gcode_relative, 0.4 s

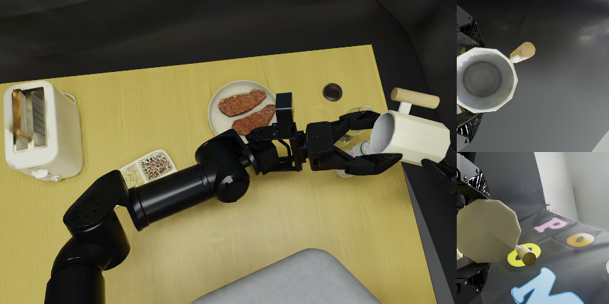R 328 -339 378, 44 78 44, 87 -24 -43, 80. L 340 -304 383, -11 -94 32, -87 24 43, 81. Camera 183 29 1017, 26 -4 -96, -13 -99 0

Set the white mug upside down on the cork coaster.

T1 G91 G1 X0.0 Y0.0 Z0.0 A0.0 B0.0 C0.0 S38.8
T2 G91 G1 X0.0 Y0.0 Z0.0 A0.0 B0.0 C0.0 S92.4
